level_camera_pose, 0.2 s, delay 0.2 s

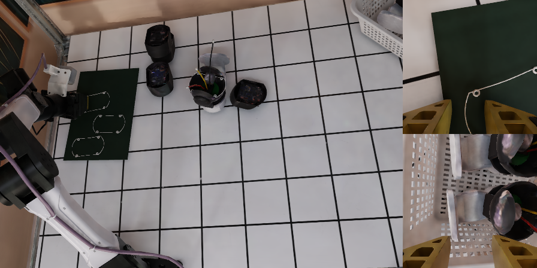R 421 719 449, -3 92 38, 64 -27 72, 34. L -523 861 490, 14 82 56, 97 0 -24, 25. Camera 877, -19 91 38, 98 20 0
R605680362497592538564473572034 L369715373514582556597500476025

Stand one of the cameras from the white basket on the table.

R605684362495594534563476574033 L370716372514582555597499476000
